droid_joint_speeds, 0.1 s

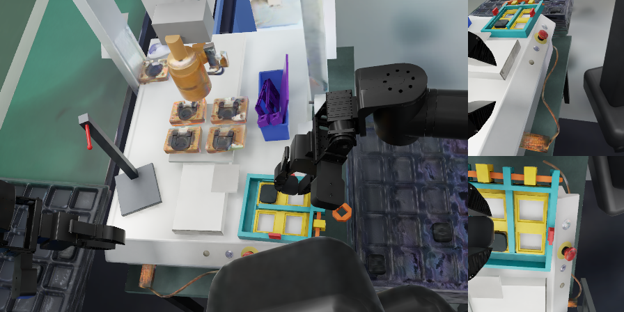R joints -82 -56 89 -115 8 -13 61, 394 -76 102, 6 41 -91, 32 86 40, 37. L joints -80 64 -72 -79 -89 -88 31, 396 297 105, -9 -64 -77, 23 74 -64, 42. Camera -1 -9 967, 50 3 -86, -25 -95 -18

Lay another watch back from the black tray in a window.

[-0.22, 0.72, 0.27, 0.27, 0.02, 0.75, 1.00, 1.00, -0.36, 0.14, -0.49, -0.26, -1.31, 0.07, 0.66, 0.56]
